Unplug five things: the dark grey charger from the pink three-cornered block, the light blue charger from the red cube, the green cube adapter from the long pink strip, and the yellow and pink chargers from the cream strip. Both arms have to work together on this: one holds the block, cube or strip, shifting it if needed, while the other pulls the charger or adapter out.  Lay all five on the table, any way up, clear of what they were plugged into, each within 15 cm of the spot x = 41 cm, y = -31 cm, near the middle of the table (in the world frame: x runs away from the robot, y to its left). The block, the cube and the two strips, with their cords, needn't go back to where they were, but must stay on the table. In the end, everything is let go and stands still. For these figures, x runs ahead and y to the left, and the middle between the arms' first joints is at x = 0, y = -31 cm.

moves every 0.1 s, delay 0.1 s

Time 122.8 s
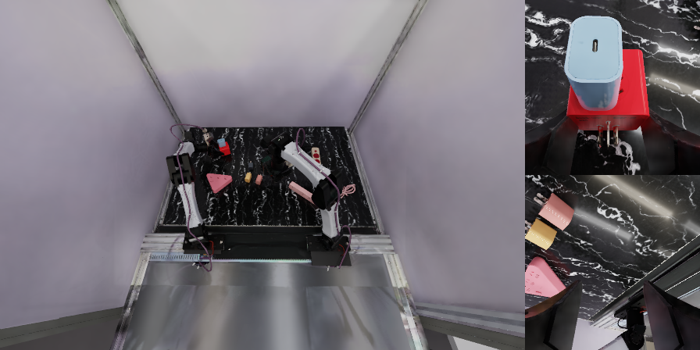C559 R510703361499600501550501413062 L437733434590527533536494407060

L518429480505500499490
L516442483505500499490
L518453482506499499490
L520464477506498499490
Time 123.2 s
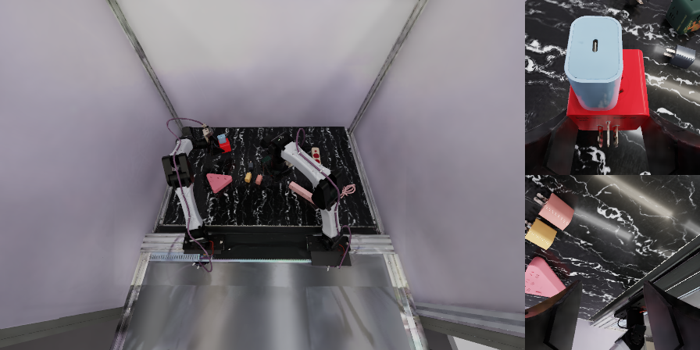C559 R510703361499600501550501413062 L442718429590527533536495407060

L524471469504498499490
L519468480507498500490
L520465483510498500490
L520468481511498500490
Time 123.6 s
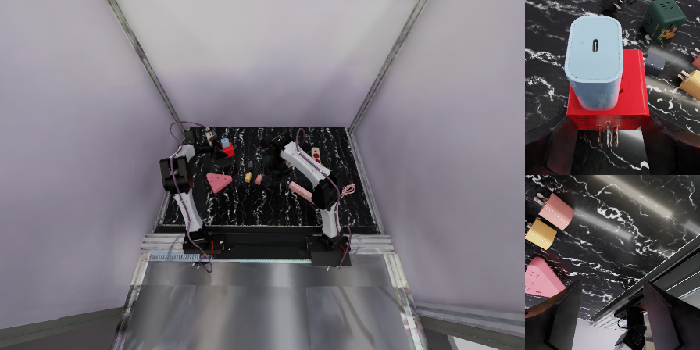C559 R510703361499600501550501413062 L448716418590528534538491408060

L524475472509497500490
L519476480509498500490
L521475482510498500490
L521476481510497500490
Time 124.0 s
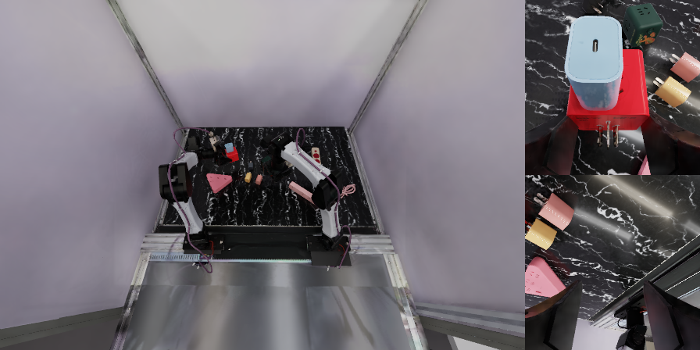C559 R510703361499600501550501413062 L455714408589528535539491408060

L524481473509497500490
L519480480509497500490
L520477483510497500490
L519479482510496500490
